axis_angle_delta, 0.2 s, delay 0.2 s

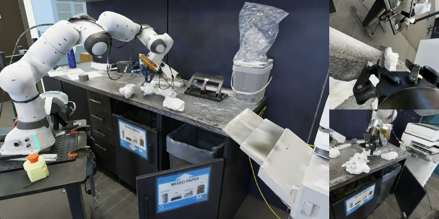R 526 321 119, -59 18 -79, -68 41 61, 88. Camera 315 -1036 493, 26 88 -39, 96 -28 0

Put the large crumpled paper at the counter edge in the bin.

position: 0.9 3.4 0.1; rotation: 0.14 0.15 -0.98 3.6; gripper: 8.8
